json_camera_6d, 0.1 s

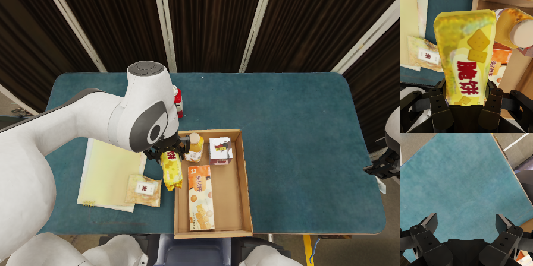R 459 62 567, 0 36 93, -59 75 -29, 85. L -92 80 669, 3 63 78, 98 -16 9, 53. Camera 870, 1 -36 -93
{"right": {"position": [0.459, 0.062, 0.567], "rotation": [0.807, 0.553, -0.207, -0.590, 0.753, -0.290], "gripper": 0.085}, "left": {"position": [-0.092, 0.080, 0.669], "rotation": [-0.178, -0.764, 0.621, 0.983, -0.160, 0.086], "gripper": 0.053}}

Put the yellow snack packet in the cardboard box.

{"right": {"position": [0.459, 0.062, 0.567], "rotation": [0.807, 0.553, -0.207, -0.590, 0.753, -0.290], "gripper": 0.085}, "left": {"position": [-0.068, 0.106, 0.636], "rotation": [-0.158, -0.767, 0.622, 0.986, -0.151, 0.064], "gripper": 0.053}}
